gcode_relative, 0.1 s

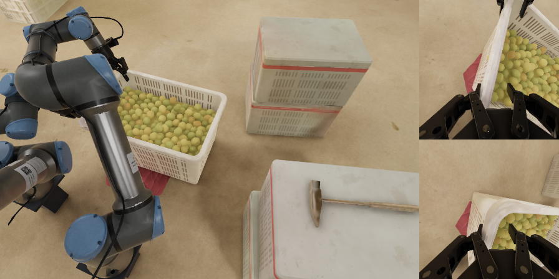R 546 244 281, 1 -45 -89, 48 -78 40, 57. L 329 187 287, 50 -12 -86, 48 -78 40, 57. Camera 42 -585 1073, 48 32 -82, 56 -83 0

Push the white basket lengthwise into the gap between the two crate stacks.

T1 G91 G1 X0.2 Y-0.3 Z0.1 A0.0 B0.0 C0.0 S56.4
T2 G91 G1 X0.0 Y0.0 Z0.0 A0.0 B0.0 C0.0 S56.2
